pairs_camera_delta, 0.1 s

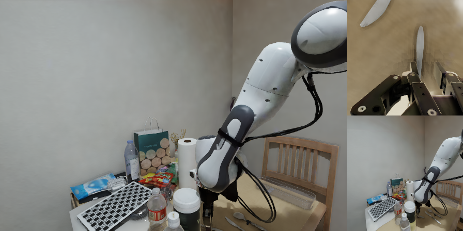R 135 419 642, 5 99 12, -31 13 -94, 30. Camera 539, -4 -99 -15

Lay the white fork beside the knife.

position x=-4 y=+7 z=+10 rotation rx=+1.5 ry=-0.1 rz=+0.4 grip=-1
